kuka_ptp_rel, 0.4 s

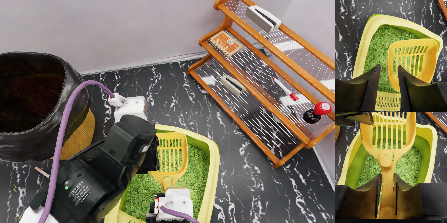R joints 81 97 81 -70 67 86, 196 -14 206, 91 -14 -39, -15 -99 0, 23. L joints -46 96 95 -50 -13 -32, 305 21 238, 59 -28 -76, -21 -96 19, 35. Camera 150 -7 743, 44 -7 -89, -17 -98 -1

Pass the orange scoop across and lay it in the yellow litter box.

R: GRIP(0.0)
L: PTP_REL {A1 -0.11, A2 -0.43, A3 -1.56, A4 1.24, A5 -0.08, A6 -0.10}
L: GRIP(33.7)
